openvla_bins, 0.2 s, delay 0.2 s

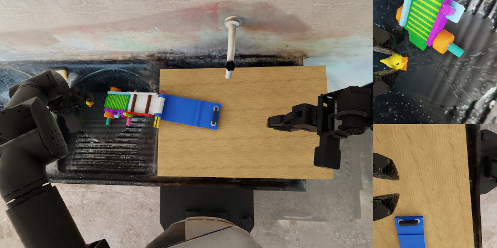R 272 7 713, -33 16 93, -93 -23 -29, 24. L -425 -100 980, 5 -4 100, -91 42 6, 26. Camera 890, -9 -12 -99

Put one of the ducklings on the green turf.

128 128 128 128 128 128 67 134 132 125 119 138 89 0
